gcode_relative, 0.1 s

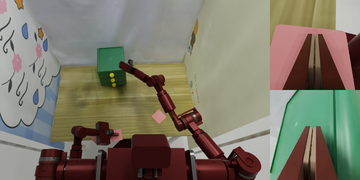R 653 128 232, 67 62 -41, 11 -63 -77, 0. L 226 162 19, 3 -77 -63, -98 -16 15, 0. Camera -1 53 1313, 40 -1 -92, 0 -100 1

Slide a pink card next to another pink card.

T1 G91 G1 X-0.1 Y0.0 Z0.4
T2 G91 G1 X-2.7 Y2.1 Z0.3
